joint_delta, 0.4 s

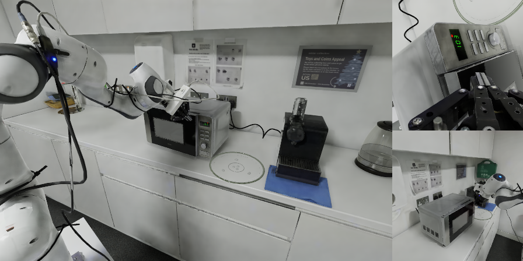R joints -6 -2 14 -123 -36 156 -42, 666 77 242, 65 -17 -74, -73 12 -67, 1. Camera 38 -539 580, 67 61 -42, 67 -74 -1

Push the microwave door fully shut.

R500537501544498493498501
